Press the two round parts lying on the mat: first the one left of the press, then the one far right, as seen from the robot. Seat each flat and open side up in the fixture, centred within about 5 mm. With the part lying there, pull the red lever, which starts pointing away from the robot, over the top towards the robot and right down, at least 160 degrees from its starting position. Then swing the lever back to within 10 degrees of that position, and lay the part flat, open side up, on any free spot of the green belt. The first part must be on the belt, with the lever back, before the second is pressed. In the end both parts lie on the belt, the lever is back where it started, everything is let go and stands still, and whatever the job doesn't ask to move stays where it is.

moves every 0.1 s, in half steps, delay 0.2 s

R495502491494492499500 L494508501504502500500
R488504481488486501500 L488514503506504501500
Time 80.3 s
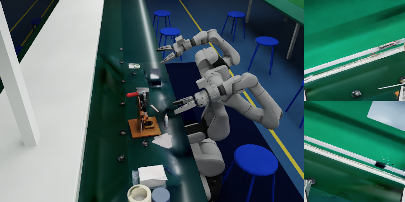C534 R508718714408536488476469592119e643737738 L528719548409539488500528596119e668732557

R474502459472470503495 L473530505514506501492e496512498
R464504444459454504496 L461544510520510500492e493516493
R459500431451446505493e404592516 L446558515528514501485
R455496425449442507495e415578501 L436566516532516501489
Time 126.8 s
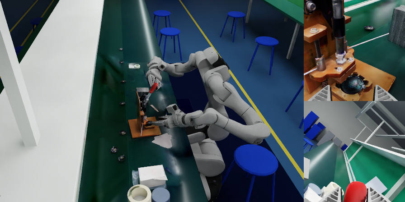C534 R504713598502496400431427502031e553770734 L505774590435552556565500576055e642733524

R512560503498500554500
R508550501500500540500e525524476
R502530502500500520500
R502520502
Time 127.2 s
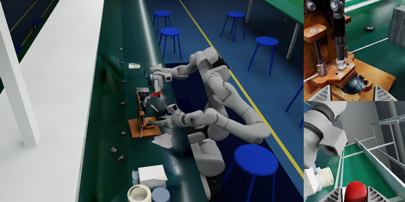C534 R510726598503498400475403502031e562775733 L505774590435552556565499576055e642733524

R502516500
R502516500
R502516500
R500514500
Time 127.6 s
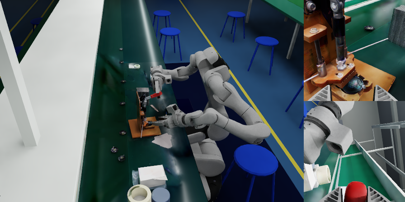C534 R510727598504497400481402502031e562776731 L505774590435552556565499576055e642733524

R500512500
R500512500
R500498500502500480500
R502484500502500462500
R494464499500500440500
R488450499499498428500
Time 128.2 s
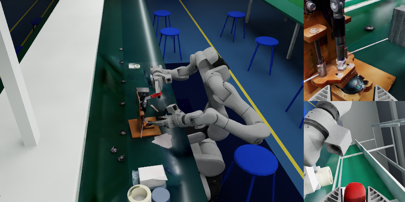C534 R510726598504497400473404502031e562776732 L505774590435552556565499576055e642733524

R472442495501498416500
R458430494501498408500
R437436489503498396500
R421440488501498390500
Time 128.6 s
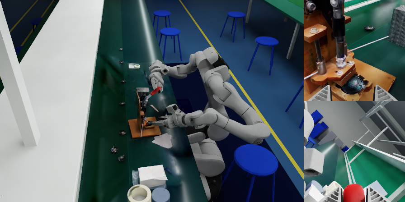C534 R506716597504494400425434500031e556773732 L505774590435552556565499576055e642733524

R401458484502498384500
R391474483504498382500
R395500481504498384500e412476394
R403518482502496384500e436476419
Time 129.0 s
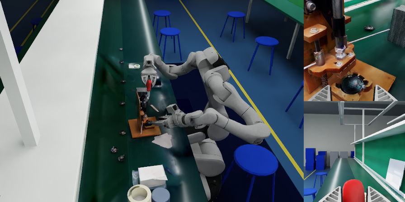C534 R489708594502492400401510497031e537768722 L505774590435552556565499576055e642733524

R417538483501496388500
R421552486501496388500
R433564491503498394500
R436570497504500402500
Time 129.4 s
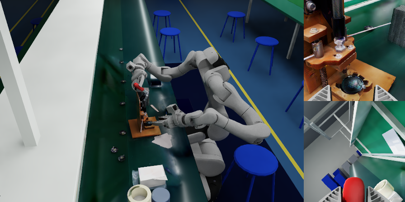C534 R474714591500491400433574494031e527765710 L505774590435552556565499576055e642733524

R451564503504500424500
R467548505503502448500
R479524504502502476500
R485512505503502492500
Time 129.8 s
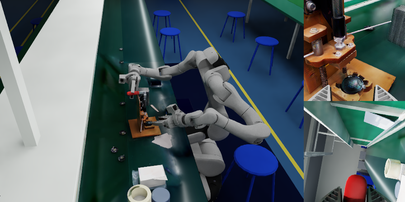C534 R467726589498493400486599493032e527764713 L505774590435552556565499576055e642733524

R489506505
R492504503
R492502503
R492502503
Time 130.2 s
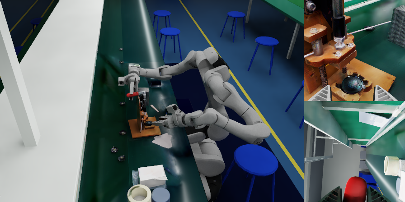C534 R466728589498493400493600494032e528765714 L505774590435552556565499576055e641733524

R492502503
R492502503
R491502509502502500506 L489508509
R492502515502502500506 L480516518
R493502529500502502517 L462528532
R498498540500500504515 L449538543
R500504554499500508511 L454530535
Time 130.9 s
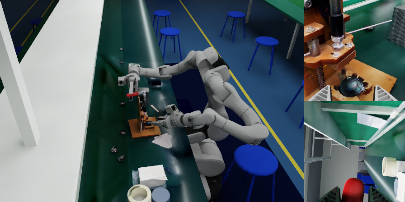C534 R465729591497494400493600495039e528764715 L502777594436552556565499576055e638734522

R501508566499500512500 L463520524
R501516570501502514500 L476514514e467492485
R501516570501502514500 L483510504e481490490
R502516561501500512500 L494510501
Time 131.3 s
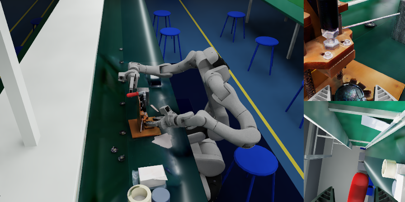C534 R464727601497493400484599494052e529763719 L495783600436553556565499576055e627736517

R503514553501500510500 L496506498
R504510543501500506505e507490527 L498504498500500502495
R502512534502500504505e507488527 L498502498500500500495
R499514526 L500502498500500500479
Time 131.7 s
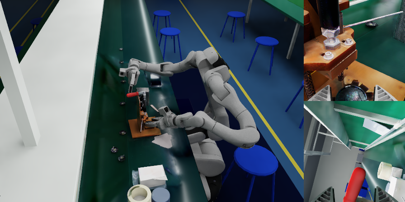C534 R464727612497493400475597494052e530762723 L494785601435552556565500576055e625735516

R500506518500500502500 L498502496498500500483
R501504510 L498502496498500500493
R502506504e503496508 L498502496500498500494
R502508502e503496510 L498502496500498500494
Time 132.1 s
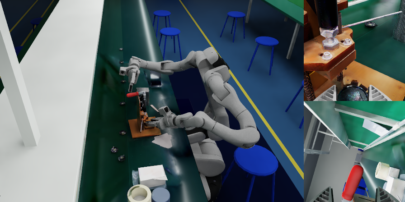C534 R464728617497493400472596495055e531760726 L494785601436552556566500575040e625735516

R500506504 L500502498500500500494
L500502500500500500504
hold
L507488495500500500506
